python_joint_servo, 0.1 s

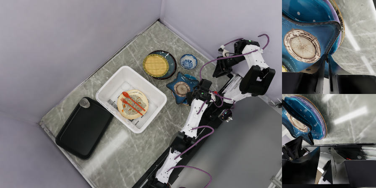R joints -59 88 63 -79 -31 -22, 154 -415 128, 34 44 -83, -54 -63 -56, 26. L joints -72 141 136 -69 2 57, 180 -187 87, 4 -27 -96, -76 62 -21, 8. Camera 188 232 1119, 21 -22 -95, -72 -69 0
right.servo_j([-1.021, 1.533, 1.105, -1.387, -0.540, -0.382])
right.gripper.move(0.026)
left.servo_j([-1.257, 2.465, 2.366, -1.203, 0.038, 0.998])
left.gripper.move(0.008)

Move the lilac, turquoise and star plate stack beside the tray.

right.servo_j([-0.985, 1.391, 0.851, -1.259, -0.535, -0.390])
left.servo_j([-1.255, 2.362, 2.398, -1.298, 0.030, 0.992])
left.gripper.move(0.000)
